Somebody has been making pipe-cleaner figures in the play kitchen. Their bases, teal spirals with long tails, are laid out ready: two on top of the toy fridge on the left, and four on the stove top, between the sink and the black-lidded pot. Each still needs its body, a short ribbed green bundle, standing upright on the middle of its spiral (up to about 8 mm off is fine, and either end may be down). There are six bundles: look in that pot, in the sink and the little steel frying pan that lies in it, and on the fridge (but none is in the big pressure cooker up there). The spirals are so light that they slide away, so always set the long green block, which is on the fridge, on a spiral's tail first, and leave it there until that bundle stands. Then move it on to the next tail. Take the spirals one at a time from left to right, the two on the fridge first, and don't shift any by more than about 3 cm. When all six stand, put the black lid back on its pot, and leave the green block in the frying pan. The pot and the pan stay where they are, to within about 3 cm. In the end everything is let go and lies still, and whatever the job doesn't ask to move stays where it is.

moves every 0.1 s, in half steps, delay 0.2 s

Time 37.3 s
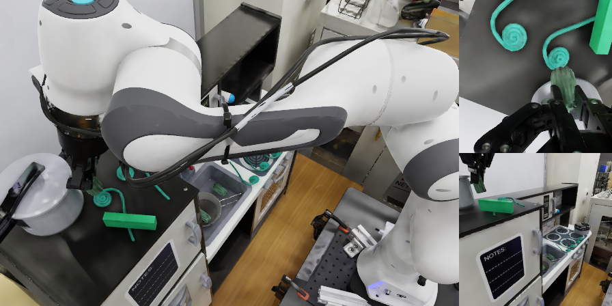C554 R437631331471596500496498400018e572601333

hold
hold
hold
hold
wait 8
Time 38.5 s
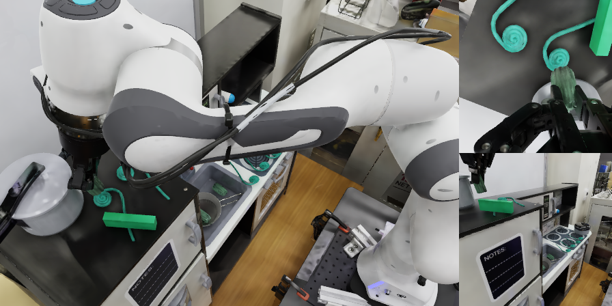C554 R437631331471596500495499400018e573601333

hold
R500506500
R500512500
R502512500
R502514500
R504514501
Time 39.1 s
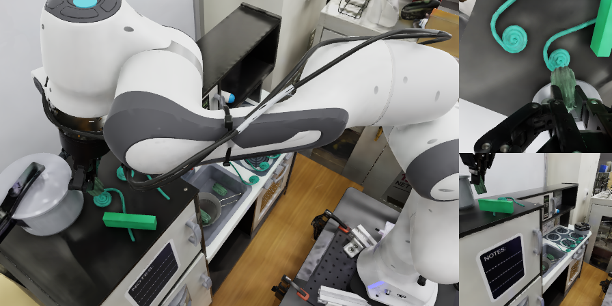C554 R437633331471596500495499400018e573601332

R504512501
R504514501
R504516501
R504512501
